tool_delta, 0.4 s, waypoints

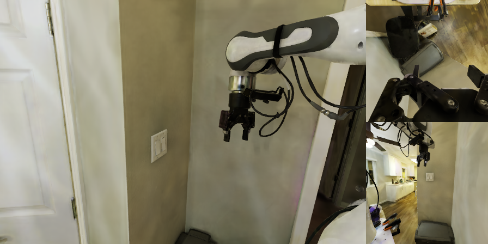R 191 232 638, -4 99 -15, -84 -11 -52, 87. Camera 651, 1 26 97, 100 -3 0

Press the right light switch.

R462518506498484488457
